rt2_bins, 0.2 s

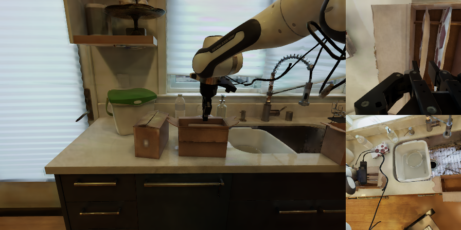R 652 -114 162, 15 -8 -98, -79 58 -17, 22. Camera 53 462 434, 79 -53 -30, -55 -83 0

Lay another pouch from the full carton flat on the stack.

0 128 128 114 127 127 128 191
